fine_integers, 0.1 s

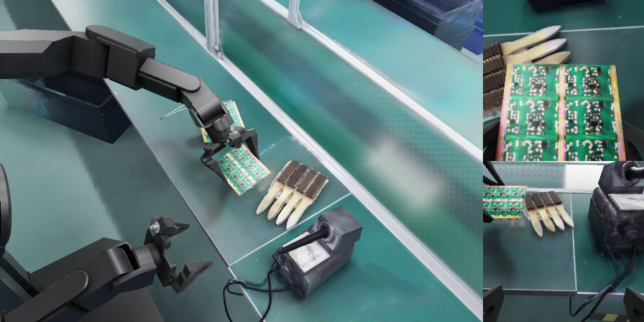R 300 -246 127, 93 0 -36, 0 -100 1, 99. L 502 -101 101, 17 -63 -75, -98 -6 -17, 97. Camera 164 -636 863, 35 55 -76, 85 -53 0
30011,-24621,12690,25841,166,17744,9927,50217,-10078,10092,18757,-18761,8598,9723

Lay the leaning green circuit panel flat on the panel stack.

30011,-24593,12672,25848,173,17744,9927,52635,-6025,11883,18586,-18875,8802,8028
